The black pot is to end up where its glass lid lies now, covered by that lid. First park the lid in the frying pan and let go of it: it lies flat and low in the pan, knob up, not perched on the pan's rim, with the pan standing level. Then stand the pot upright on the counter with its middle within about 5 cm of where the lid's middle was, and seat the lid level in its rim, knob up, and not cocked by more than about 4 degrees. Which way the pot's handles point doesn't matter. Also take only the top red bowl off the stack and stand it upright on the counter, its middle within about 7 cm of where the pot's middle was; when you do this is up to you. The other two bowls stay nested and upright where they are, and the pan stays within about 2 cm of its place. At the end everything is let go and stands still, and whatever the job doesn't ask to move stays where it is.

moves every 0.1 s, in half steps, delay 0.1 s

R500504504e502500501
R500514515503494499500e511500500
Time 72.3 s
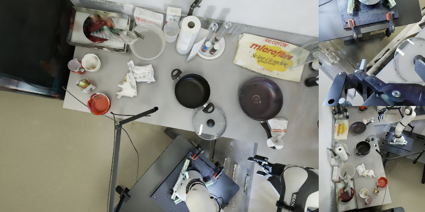C587 R616701181464593488442488581087e548604120

R500528535504486495500e521498503
R499548556508476493500e535498505
R495566575509468491500e546498510
R489580587509460489500e555498518
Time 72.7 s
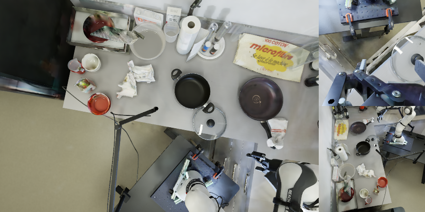C587 R616705187467594489437487577087e551604120

R480590598511454485500e559498529
R470598607514448484500e557498539
R457600610514444484500e553500548
R447600608514442482500e547502556
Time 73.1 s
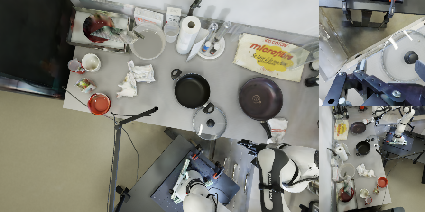C587 R612717203476597489421488560087e559603124

R440596605514440482500e538502561
R432590599515440481500e528504565
R429582591514442482500e517504565
R429572580514446482500e506504560
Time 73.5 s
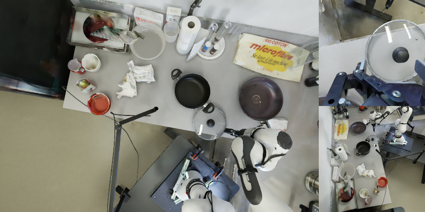C587 R601731220488599491406492534087e564604133

R435560567514452484500e500504555
R445548554513458486500e494504543
R459534539511466490500e492504532
R476522524508474493500e495502520
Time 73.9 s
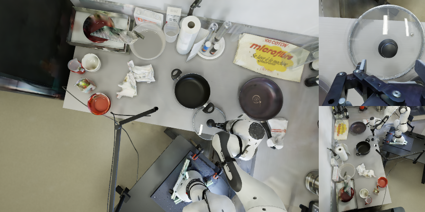C587 R590740231497600496401497511087e564604142

R492512512506484496500e499502508
R503504503503490497500
R507500499503494499500
R508500497
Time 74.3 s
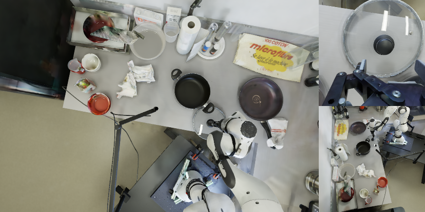C587 R587743234499600498400499504087e563605144

R505498498
R505498498
hold
hold
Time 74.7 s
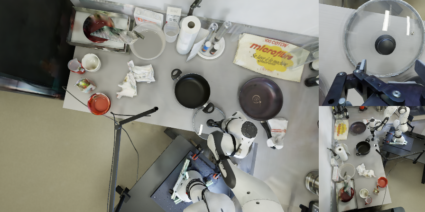C587 R588743234500600499400500503087e563605144

hold
R496498498
R496496498
R498496499
hold
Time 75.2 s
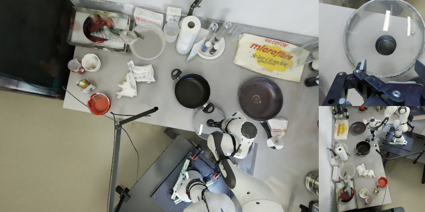C587 R588743234500600499400500502087e563605144

hold
hold
hold
hold
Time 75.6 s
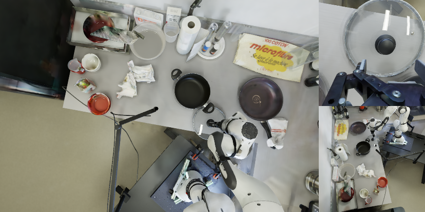C587 R588742234499600500400499502087e564605143

hold
R499522497500500500478
R499542493500500500478
R496576489500500500481
R496602489498502499491
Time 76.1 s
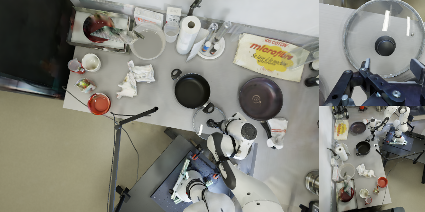C587 R587744233499600500400499501070e563605145

R499610493
R505608498496502494500
R509592504496500494500
R509580509498500495500
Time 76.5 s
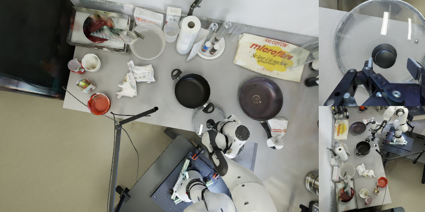C587 R586757230498600500400498502065e559607155

R511556509
R514534513
R514518513
R509510515
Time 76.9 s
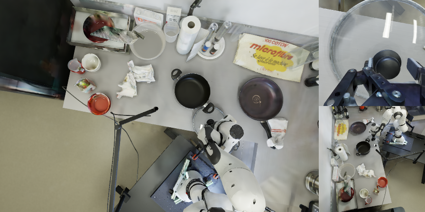C587 R586764230499600499400499501065e555610164

R507508514
R506510511
R507510510
R506510507
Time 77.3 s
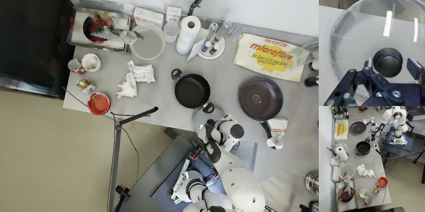C587 R586764231499600500400499501065e555610165

R503508503
R502504501
hold
hold
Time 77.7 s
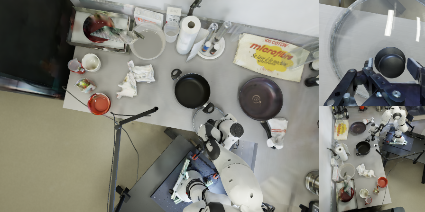C587 R587766231500600499400500502065e554611167

R498496499
R498496499
R498496499
R498496499
R498496499
R498496499
R498496499
R498496499
R498496499
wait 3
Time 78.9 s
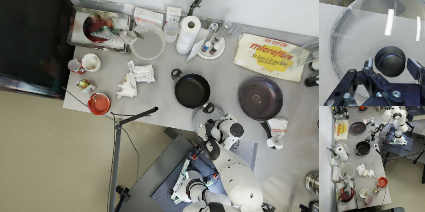C587 R587765232500600500400500502065e554611167

R500500496
R500502496
R500502496
R500500496498500499460
R500500496498500499460
R499500497498500499460
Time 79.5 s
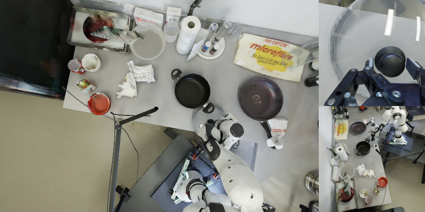C587 R587765232500600500400500502057e554611166

R496500498498500499460
R496500498498500499460
R496500498498500499460
R508488488498500499460
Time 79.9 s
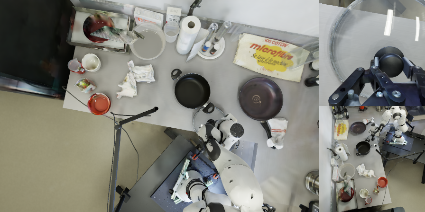C587 R587765232500600500400500502046e554611166

R518476475
R534464458
R544452450
R549438445504502506490
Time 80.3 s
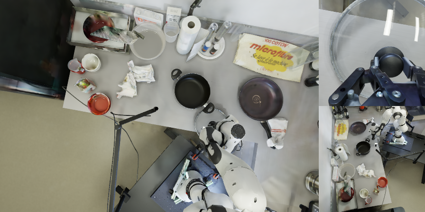C587 R591764227502600497400502501046e556610163

R549428445506502507490
R533398465507502508490
R521372483509504509490
R537368525510504507490
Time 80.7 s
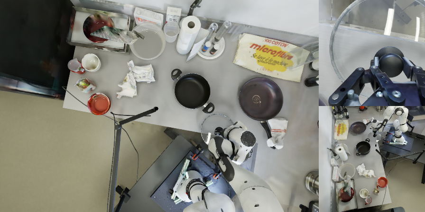C587 R599756218503600495400503500046e563606150

R562374558512504508490
R601406589509504504490
R630440606
R644468619
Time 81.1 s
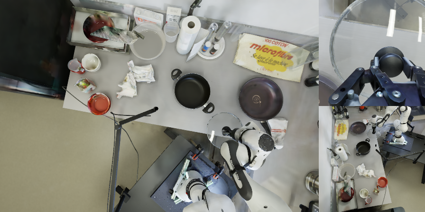C587 R606741222498600500400498503046e569605137

R651486629496496494490
R654496637494494489490
R656500640492494488490
R656504640493494490490
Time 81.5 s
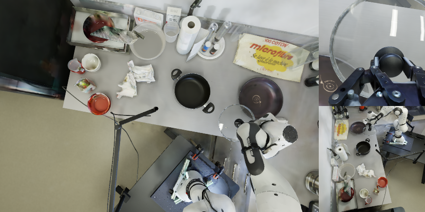C587 R625737236497600502400497504046e564608156

R655508639494494495490
R653508638496494498490
R650508639498494499490
R647510642500494500490
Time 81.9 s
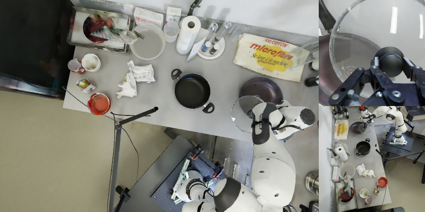C587 R646736250500600499400500505046e565620178

R643512645501494503490
R629532639501494503490
R615554630503492503490
R576586600502492505490
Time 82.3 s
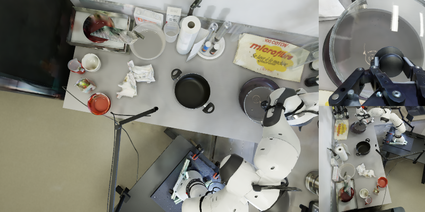C587 R666735264502600498400502505046e576635191

R541608575502492505490
R513618554504492506490
R498614543504494506490
R495596540506494505490
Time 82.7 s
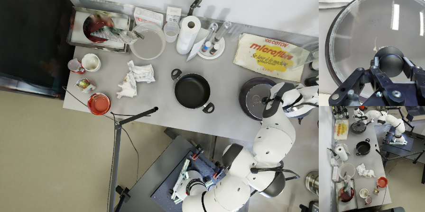C587 R674748270501600496400501504046e584649197

R498580539509494504490
R500566535512496503490
R500558535512496503490
R499544532512496503490
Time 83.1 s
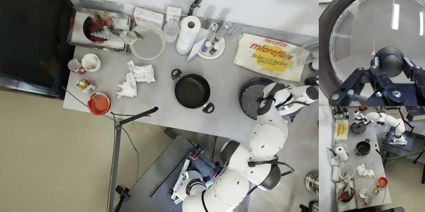C587 R673759271501600494400501504046e585655200

R500532530511496505490
R498522530511496505490
R499518528509496504490
R499518528509494504490
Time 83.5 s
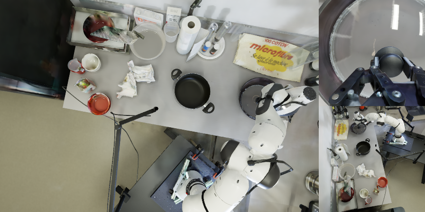C587 R673761271502600495400502504046e586656200

R499518528509494504490
R499516526509496504490
R501514518505498502490
R502508510
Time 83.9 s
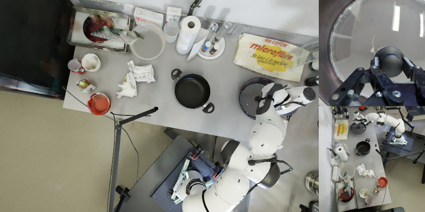C587 R673763274500600498400500502046e587657200

R502502505
hold
hold
R496502498
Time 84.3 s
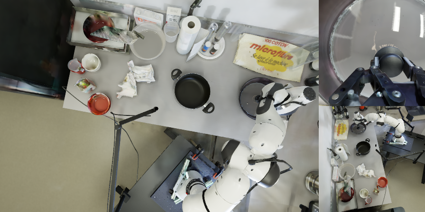C587 R674764275500600499400500502046e588659200

R496502498
R496500498
R496500498
R496500498
R496500498
R496500498
R497500497
R497500497
R497500497
R497500497
R497500497
R497500497
R497500497500500500520
R497500497500500500520
R497500497500500500520
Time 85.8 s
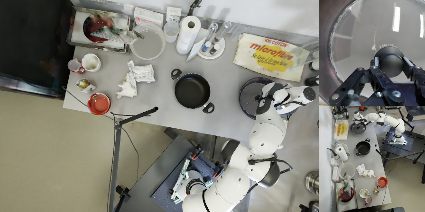C587 R673764275500600499400500502049e588659200

R497500497500500500513
R497480497
R497460497
R495420496
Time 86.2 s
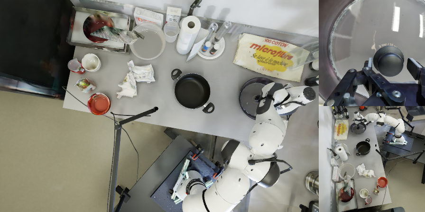C587 R673763276500600500400500502065e587658200

R493388492
R459374493
R428372494
R381410497
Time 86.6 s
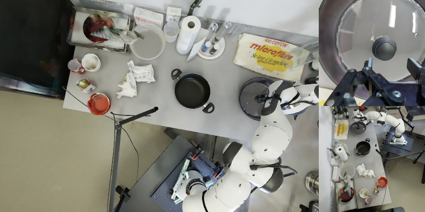C587 R672748278499600502400499501065e585651198

R346446497494502499500
R325480494494502499500
R324498492495502498500
R329502491495504496500
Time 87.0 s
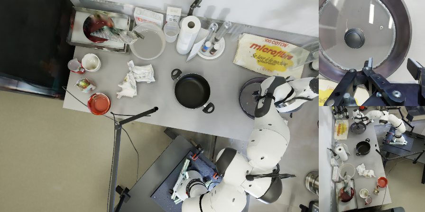C587 R650738281498600500400498500065e573639195

R335500492498504495500
R339496494500504496500
R340494494501502494500
R342492495501502494500
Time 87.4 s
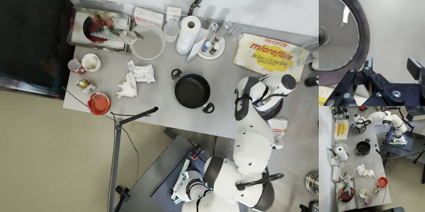C587 R622739284497600499400497501065e560631192

R345492499501504494500
R356492499502504495500
R368492502502504495500
R399492501502502495500
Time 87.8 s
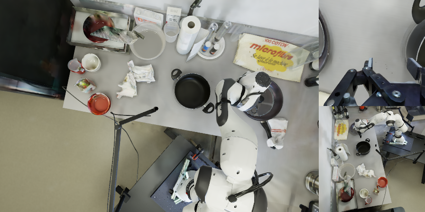C587 R596739286497600498400497501065e550626187

R426494500502502495500
R459494499503502493500
R483496499503504493500
R494496499502504495500
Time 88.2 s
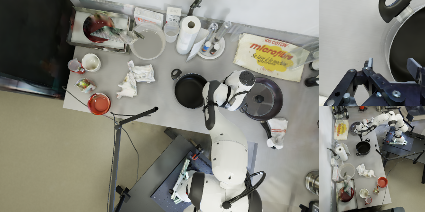C587 R582738286497600498400497501065e545624184

R497496501504502495500
R502494501504502495500
R504494502504502495500
R504496500502502495500
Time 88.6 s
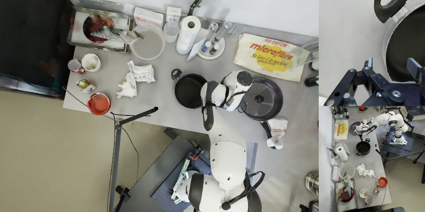C587 R580738286497600498400497501065e545623184

R506496501502502495500
R508496501502502495500
R508496501502502495500
R506496501
R504498500
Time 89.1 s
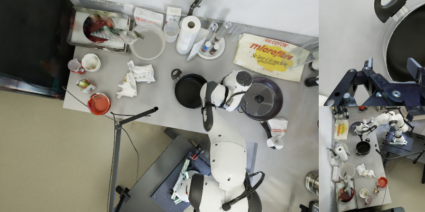C587 R580738286499600498400499502065e545623183

hold
hold
hold
hold
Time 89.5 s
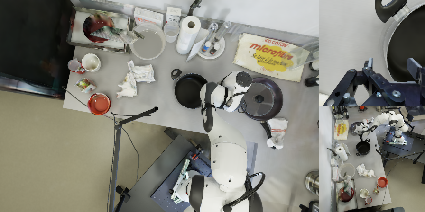C587 R581738286500600499400500502065e545622183

hold
R502522501500500500468
R504544502500500500468
R504566502500500500471
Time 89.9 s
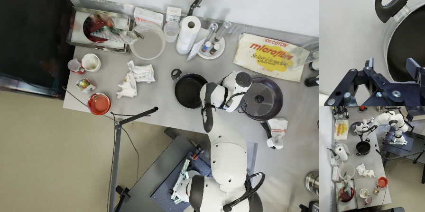C587 R581738286500600499400500502058e545623183

R507580503500500500481
R507584508500500500492
R507584510
R506574511
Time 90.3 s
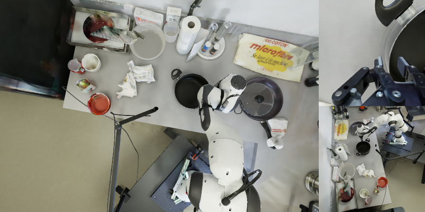C587 R581747285501600499400501503033e545625185

R505566513
R505546513
R505530513
R505516513
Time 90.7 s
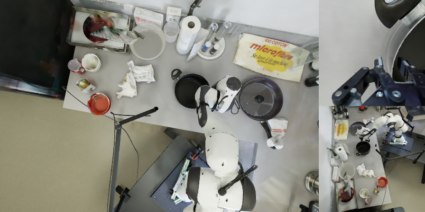C587 R581755284502600498400502503033e544628189

R505510513
R507508514
R506508511
R503506508
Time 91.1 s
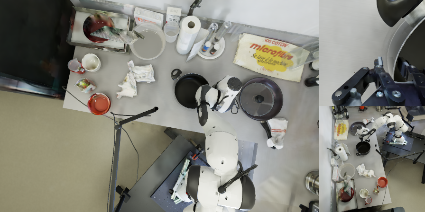C587 R581756285500600499400500502033e544629190

R500504504
hold
hold
R497498497
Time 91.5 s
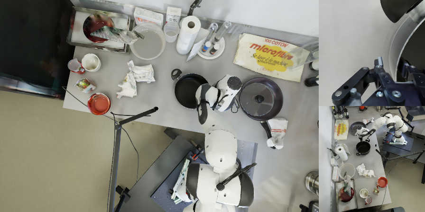C587 R582757287500600500400500502033e544630191

R498498495
R498498495
R498498495
R498498495
R498498495
R497496497
R499496497
R499496497
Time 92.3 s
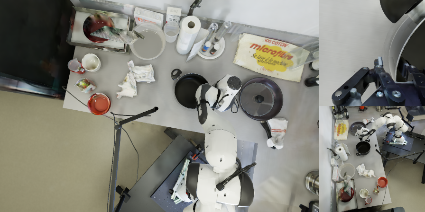C587 R581757286500600499400500502033e544631191

R499496497
R499496497
R499496497
R499496497
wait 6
R501502498500500500466
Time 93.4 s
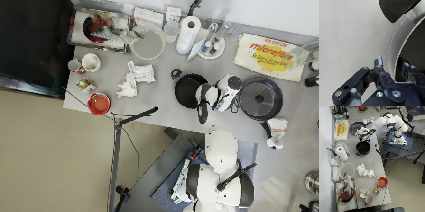C587 R581756286500600499400500502033e544630191

R501500498500500500466
R500500500500500500469
R500498500500500500479
R502500501500500500490
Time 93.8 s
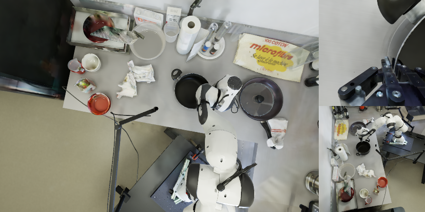C587 R581757286500600499400500502007e544630191

hold
hold
hold
R503478499
R503456499
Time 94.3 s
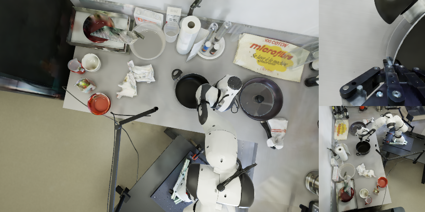C587 R581757286500600499400500502004e544630190

R520440480500496500496
R538428460500490500496
R561436433500480500496
R572446412501472503496
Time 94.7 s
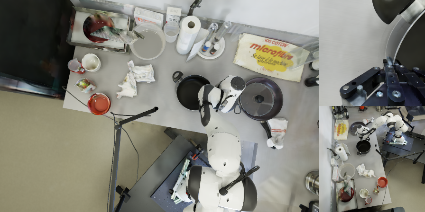C587 R585753284501600498400501500004e546627188

R580458400503462503496
R583466397505456504496
R584468400505452502496
R584468404507448503496
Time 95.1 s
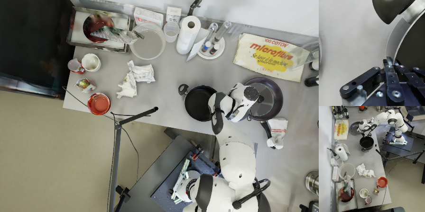C587 R598751269501600496401500484004e551621182

R579474411508448501496
R577478416508448501496
R557498440508460501496
R539516463508470501496
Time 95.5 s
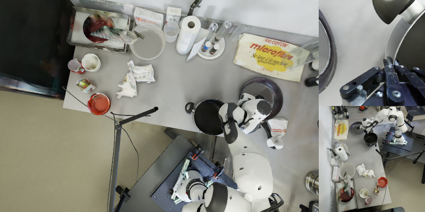C587 R611751253500600496408498461004e557617176

R518526488506482501496
R503530508508488501496
R499518522509494500496
R504508526507496499496
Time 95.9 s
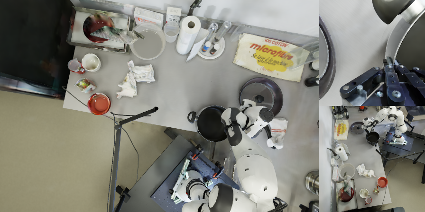C587 R614756247499600496412497453004e560616175

R507504523506498496496
R510502522506498496496
R510502522506498496496
R510502522506498496496
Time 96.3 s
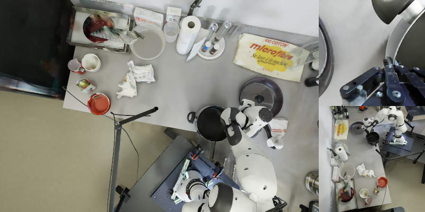C587 R614756248499600497412497452004e560617175

R511502520
R511502514
R510500511
R509500509
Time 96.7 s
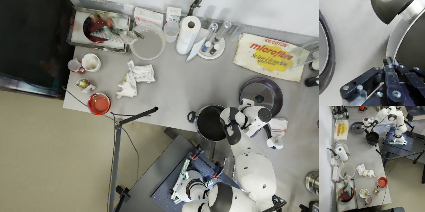C587 R614757249500600499413499451004e560617176

R506500507
R504500506
R503500503
hold
